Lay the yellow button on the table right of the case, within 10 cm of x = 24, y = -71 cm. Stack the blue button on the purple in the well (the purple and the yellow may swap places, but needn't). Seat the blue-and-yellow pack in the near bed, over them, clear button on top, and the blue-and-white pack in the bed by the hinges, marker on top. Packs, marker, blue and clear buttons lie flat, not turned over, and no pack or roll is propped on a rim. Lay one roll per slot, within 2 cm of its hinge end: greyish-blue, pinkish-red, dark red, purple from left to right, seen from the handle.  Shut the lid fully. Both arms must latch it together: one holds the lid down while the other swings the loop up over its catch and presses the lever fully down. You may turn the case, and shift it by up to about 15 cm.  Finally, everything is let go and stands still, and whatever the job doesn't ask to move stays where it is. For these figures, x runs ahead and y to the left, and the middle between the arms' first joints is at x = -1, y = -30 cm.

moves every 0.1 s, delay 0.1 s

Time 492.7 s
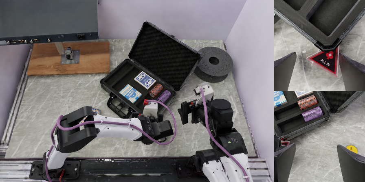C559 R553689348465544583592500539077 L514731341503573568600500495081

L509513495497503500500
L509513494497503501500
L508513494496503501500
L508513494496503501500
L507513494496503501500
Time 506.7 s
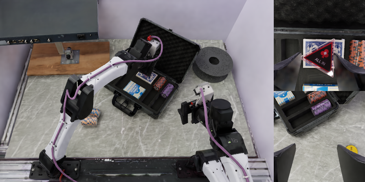C559 R553689347465544583592500539077 L514711410539571558583500444061

L500519497496500502490
L500522497495500502490
L500525496495500502490
L500525496495500502490
L500528497495500503490
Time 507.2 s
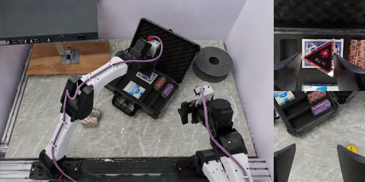C559 R553689347465544583592500539077 L514711410540572558583500444061

L499531497494499504490
L499531497494499504490
L499528497495499503490
L499522498496499502490
L499517498497499502490
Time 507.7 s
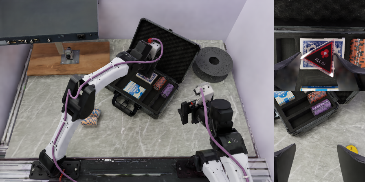C559 R553689347465544583592500539077 L515714409539573556582500443061

L499517498497499502490
L499517498497499502490
L499517498497499502490
L499516499497499502490
L499511499
L499504499
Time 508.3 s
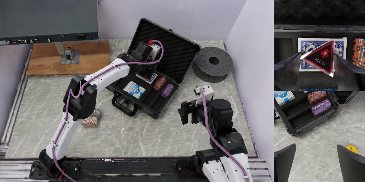C559 R553689347465544583592500539077 L515717409538575555582500443061

L499503499
L499503499
L499503499
L499503499
L499503499
L499503499
L499503499
L499503499
L499503499
R497500500500501500509 L499502499499500500514
R493501500500501500509 L499501499499500500514
R490501500500502500506 L499488499501500499513
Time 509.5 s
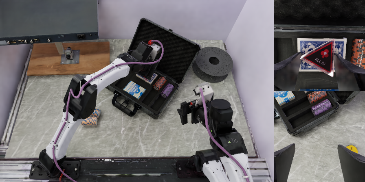C559 R552690347464544582592500540082 L515717409538575554583499444067

R491501502500504501500 L497474501504500497500
R494502504500506501500 L496460501506500496500
R495502506500507501500 L495446501508500494500
R495502506500507501500 L490442499509499493500
R494501506501507502500 L486437497511498492500
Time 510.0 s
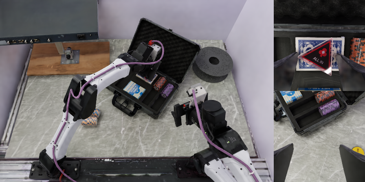C559 R546690346462545581590499543085 L515717408538575554583499444074

R494499507501507502500 L477441495512496492500
R493498507501507502500 L473446496513494492500
R487498507501508502500 L468452497513492492500
R481497507502508503500 L464455500514491492500
R477495507502509503500 L459457501515489493500
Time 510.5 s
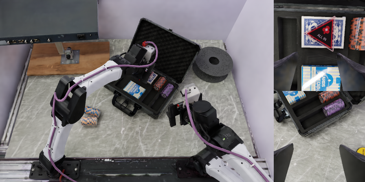C559 R541692346463547580591500542085 L507711400537575555584498446074

R479493509503510504500 L456456501516488493500
R488491510503511504500 L468456505516490493500
R486486510504511506500 L468457504516491492500
R481483510505511506500 L466459503516490493500
R479482509505509506500 L466465501514491494500
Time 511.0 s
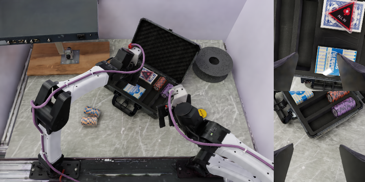C559 R532696346467550580592499539085 L493709395532572561589500454074

R476481509505509507500 L462462501515490494500
R476479511505510508500 L461461501516490493500
R476478510505510508500 L462465498515490494500
R472478510505509509500 L459465497515489495500
R471480509505510508500 L459465498515489495500
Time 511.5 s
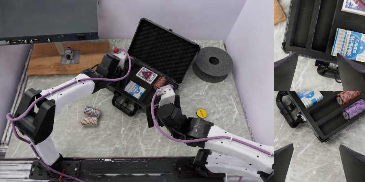C559 R522697346470550581593498536085 L479707390527569567592501462074

R472482508505509508500 L458468496515489495500
R470481508505509508500 L455469496514489495500
R470482509505510508500 L455470495515489495500
R469482509504510508500 L455471494514489496500
R467484509504509507500 L454473493514489497500
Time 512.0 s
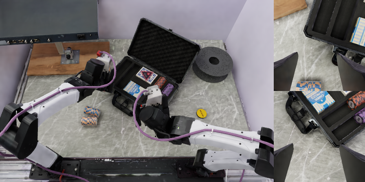C559 R510698347473550582595499532085 L464705384520566573596502472074

R467485508504509507500 L454473492514489497500
R467486508504509507500 L453476492514489497500
R466487507504509507500 L452477491514489498500
R466488507504509507500 L452477491514489498500
R466488507504509507500 L454478490513490499500
